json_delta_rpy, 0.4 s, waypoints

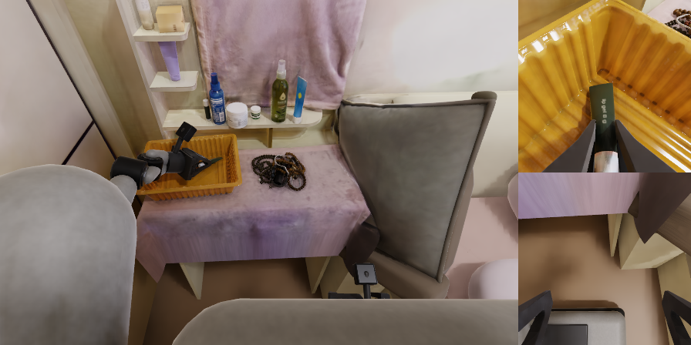R 284 -162 -111, 67 -1 -74, -1 -100 0, 89. L 617 219 26, 55 -66 -52, -71 -69 14, 15. Base. Camera 65 62 554, 70 0 -72, 0 -100 0

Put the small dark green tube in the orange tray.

{"right": {"position": {"x": 0.0, "y": 0.0, "z": -0.1}}, "left": {"position": {"x": 3.6, "y": -6.3, "z": -3.6}, "rotation": {"roll": 0.0, "pitch": 0.0, "yaw": -2.7}, "grip": 0.00}}
